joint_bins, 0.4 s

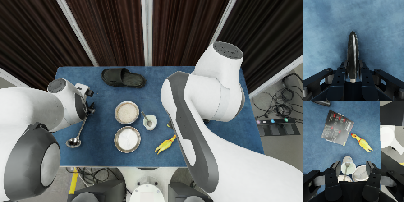R joints -14 -20 21 -141 18 114 49, 393 -161 275, -14 15 -98, -98 13 16, 50. L joints -19 22 22 -142 -25 161 -3, 463 312 21, 0 1 -100, -29 -96 -1, 18. Camera 194 -50 893, 37 1 -93, 3 -100 0

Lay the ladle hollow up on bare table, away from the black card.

128 128 129 126 129 130 125 155 129 129 127 129 128 128 129 14
